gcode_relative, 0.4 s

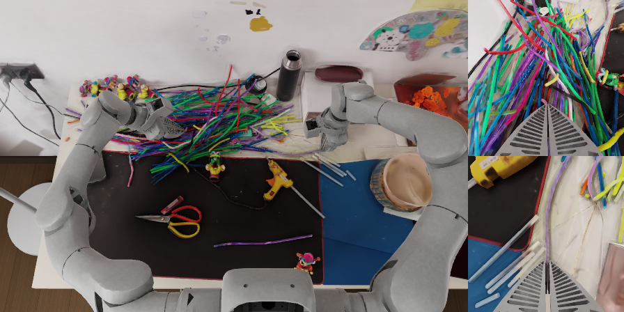R 544 -248 10, 0 0 -100, 98 19 0, 3. L 601 236 30, 21 -49 -84, -92 -39 0, 0. Camera -15 40 1256, 39 1 -92, 0 -100 -1

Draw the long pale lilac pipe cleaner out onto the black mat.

T1 G91 G1 X-8.2 Y-18.1 Z45.5 A-0.1 B0.0 C0.0 S0.2
